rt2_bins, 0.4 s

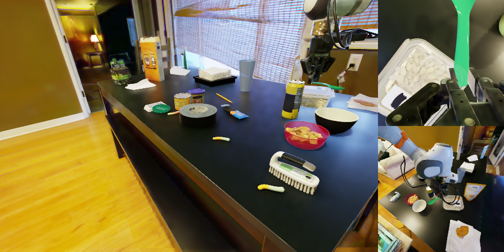R 452 -356 126, -2 2 -100, 51 86 0, 22. Camera 169 512 327, 71 -53 -45, -62 -78 -6

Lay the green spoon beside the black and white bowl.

0 88 128 110 128 127 142 255
